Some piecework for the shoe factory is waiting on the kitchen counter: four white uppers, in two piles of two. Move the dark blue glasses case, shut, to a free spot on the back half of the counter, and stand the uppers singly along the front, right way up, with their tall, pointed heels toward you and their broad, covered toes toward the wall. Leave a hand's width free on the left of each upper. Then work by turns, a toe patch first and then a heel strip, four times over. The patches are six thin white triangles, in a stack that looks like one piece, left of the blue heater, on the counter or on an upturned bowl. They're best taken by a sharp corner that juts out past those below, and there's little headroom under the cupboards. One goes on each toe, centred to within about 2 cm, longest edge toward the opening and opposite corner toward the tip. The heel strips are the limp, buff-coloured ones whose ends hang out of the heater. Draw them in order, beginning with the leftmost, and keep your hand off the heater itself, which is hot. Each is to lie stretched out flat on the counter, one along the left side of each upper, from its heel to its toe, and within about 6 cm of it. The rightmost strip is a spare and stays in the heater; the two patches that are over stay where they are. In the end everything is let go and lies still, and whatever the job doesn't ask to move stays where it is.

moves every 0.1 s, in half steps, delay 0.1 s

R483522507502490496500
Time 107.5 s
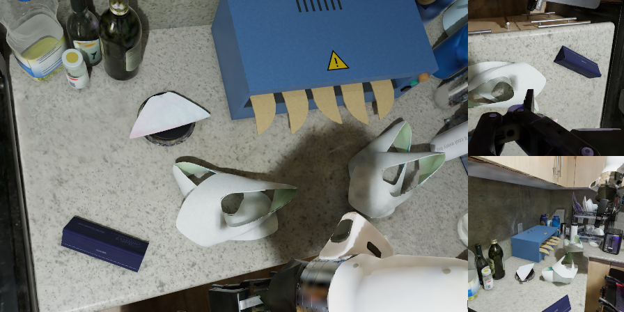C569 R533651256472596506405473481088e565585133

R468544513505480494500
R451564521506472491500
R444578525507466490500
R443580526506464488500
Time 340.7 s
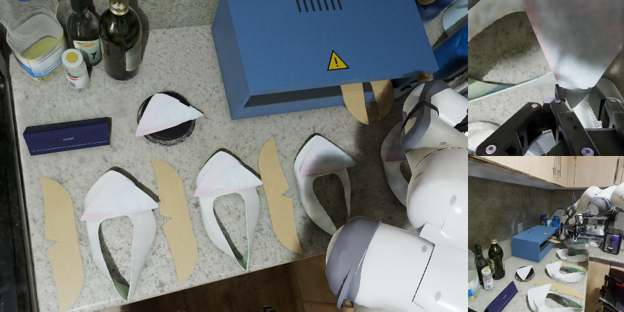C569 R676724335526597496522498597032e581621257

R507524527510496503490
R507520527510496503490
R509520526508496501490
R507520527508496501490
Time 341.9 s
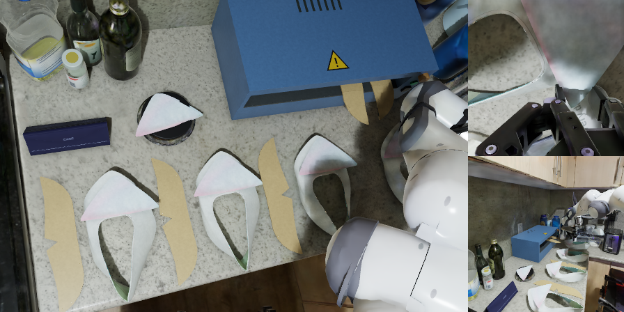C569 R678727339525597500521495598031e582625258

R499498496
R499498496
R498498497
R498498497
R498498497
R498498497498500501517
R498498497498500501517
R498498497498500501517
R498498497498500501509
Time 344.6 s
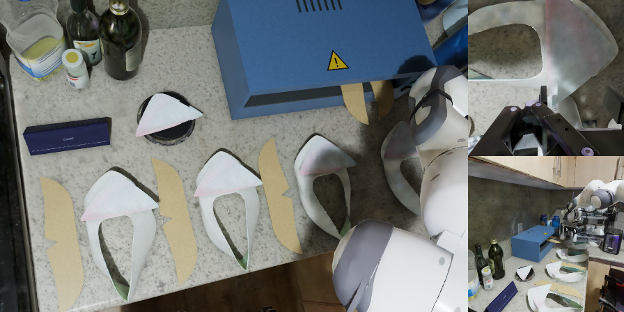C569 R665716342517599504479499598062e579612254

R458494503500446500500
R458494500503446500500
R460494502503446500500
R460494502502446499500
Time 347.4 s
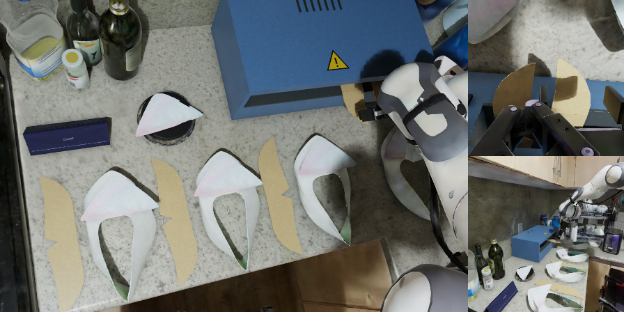C569 R625710351491596526406500466062e581594241

R498500497507490495500
R503500498504496495500
R506502498504500495500
R508502497504502495500
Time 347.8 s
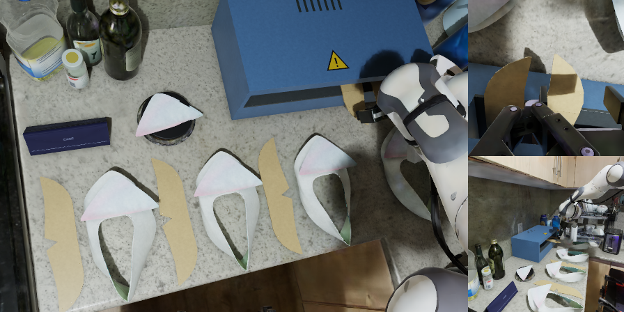C569 R624709352490596527408501461062e581594240

R508502497504502495500
R508502497504502495500
R505502497
R504502495
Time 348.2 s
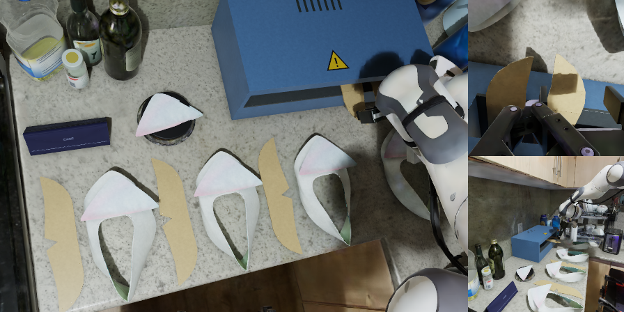C569 R624710352491595528408503462062e581593240

R502500496
hold
hold
hold
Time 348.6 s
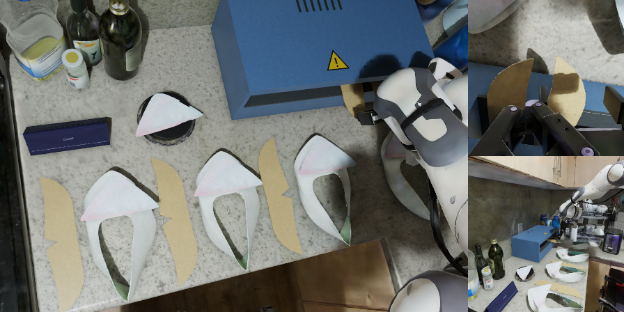C569 R624709351492595529408504462062e581593240

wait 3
R499524508
R498548514
R498570521
R498584528
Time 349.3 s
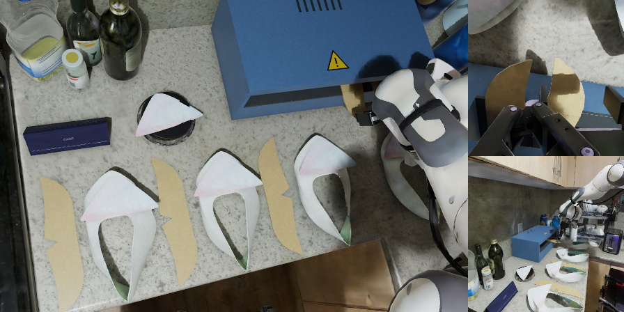C569 R624712351492596528408504461062e581594241

R499576530
R502562533
R505538531
R507522530
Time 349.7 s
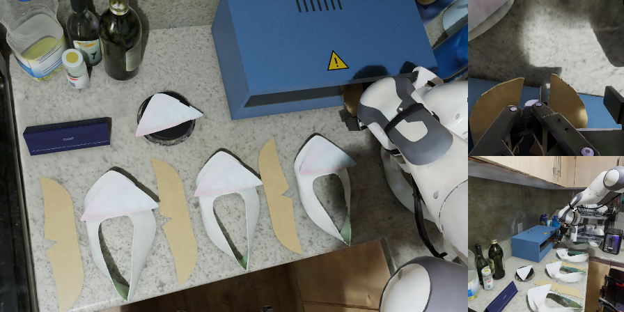C569 R623722352492596528408503462062e583598244

R506512525
R505508524
R504508522502498499460
R504510519502498499460
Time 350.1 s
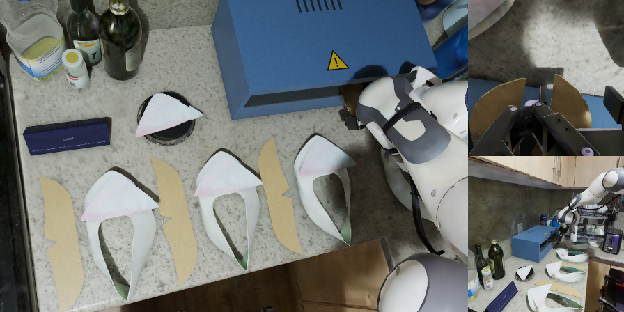C569 R623722353492596528408504462058e583600245

R503510518502498499460
R504510512500500500460
R505506507500500500460
R504502502500500500460
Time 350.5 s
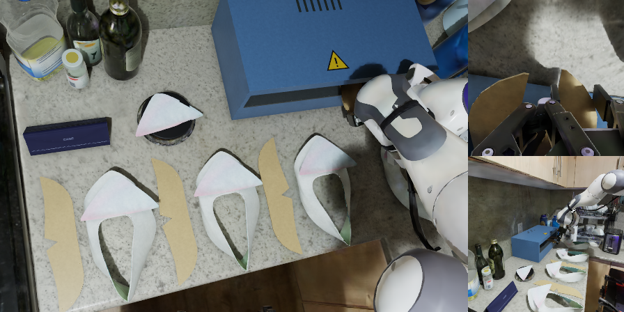C569 R623723355492595529408504461040e583601246

R502498499500500500460
R500496497
R498496497
R498498497
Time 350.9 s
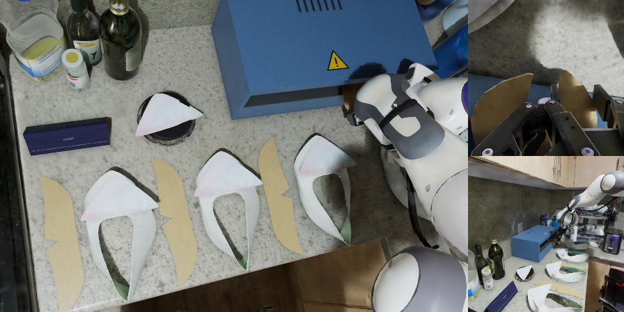C569 R624723355493596529408505461040e583602246

R497498495
R502486472
R507476448
R512464425
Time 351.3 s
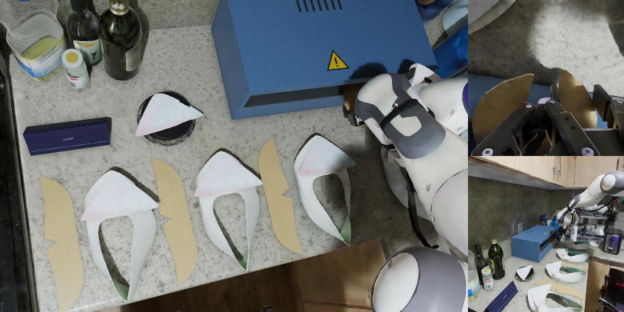C569 R625723355492595529408504461040e583601245

R514456406
R513444402
R509438400
R504428409
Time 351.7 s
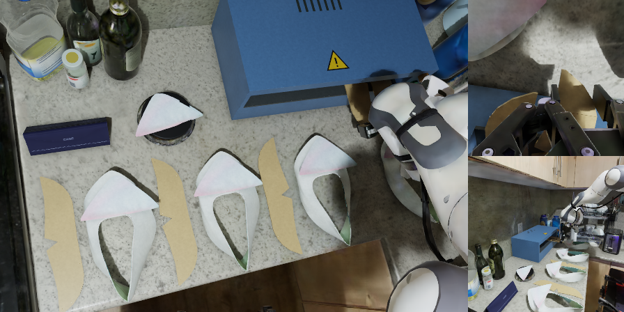C569 R629718345492595529408504461040e583594240

R498420418
R493412431
R488406442
R486404453
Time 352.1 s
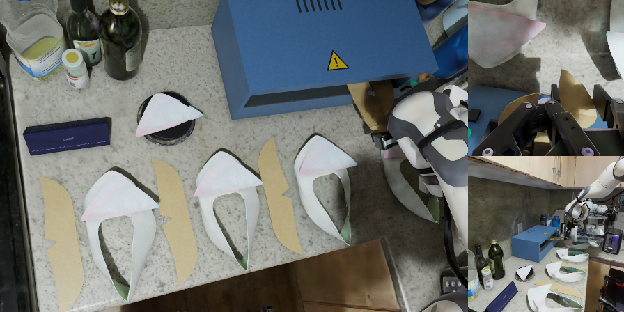C569 R631707337493595530408505462040e581586232

R486402461
R487404468
R487406472
R486408480
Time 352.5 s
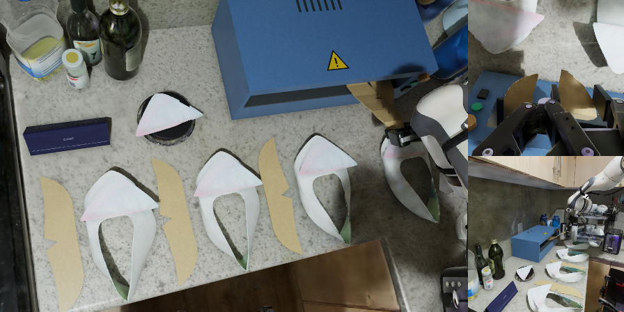C569 R630692336492595531408505461040e577580226

R488410487
R488410497494502499490
R491412504493502497490
R494414509493504497490
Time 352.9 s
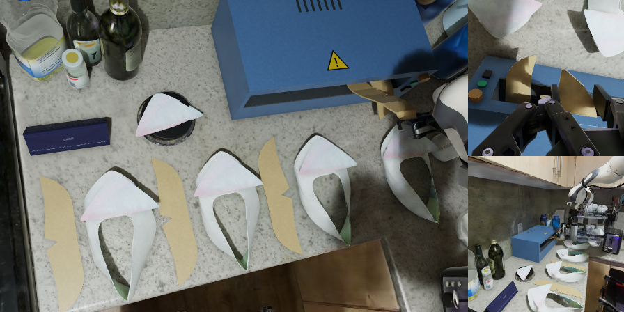C569 R628679337490594532409504460040e574577222

R497414512493504497490
R498416514493504497490
R499416516493504497490
R502442506492504496490
